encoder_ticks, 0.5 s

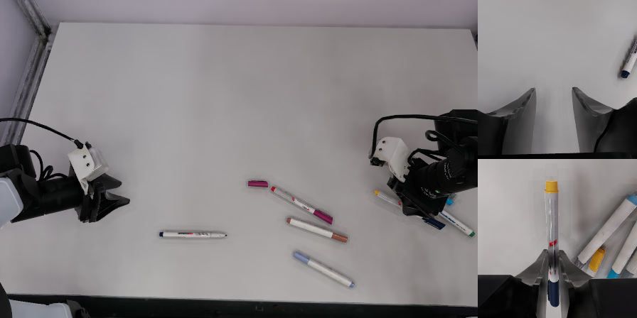R joints 0 88 51 -45 -17 -57, 263 -281 49, 15 29 -95, 86 -51 -2, 9. L joints 24 86 37 -30 62 76, 273 283 63, 45 -77 -45, -86 -51 2, 34. Camera -21 40 780, 46 1 -89, 3 -100 0
2053,3045,2631,1540,1859,1402,9,2319,3027,2474,1705,2753,2912,34

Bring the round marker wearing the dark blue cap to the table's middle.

2054,3030,2651,1514,1859,1402,0,2319,3027,2474,1705,2753,2912,33
